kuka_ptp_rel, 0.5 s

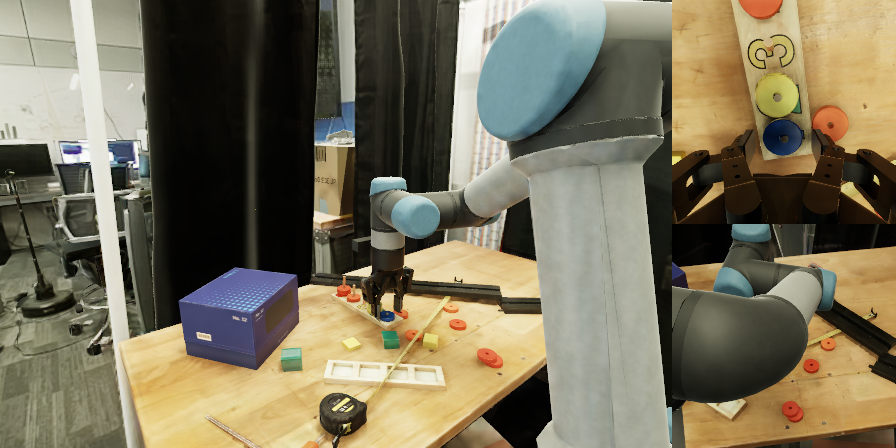R joints -208 -75 106 -121 -90 -14, 543 -142 38, 0 0 -100, -25 -97 0, 51. Camera 52 474 444, 71 -66 -25, -69 -73 -3

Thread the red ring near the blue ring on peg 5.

PTP_REL {A1 -0.01, A2 -0.39, A3 -0.29, A4 0.68, A5 0.00, A6 -0.01}
GRIP(51.3)
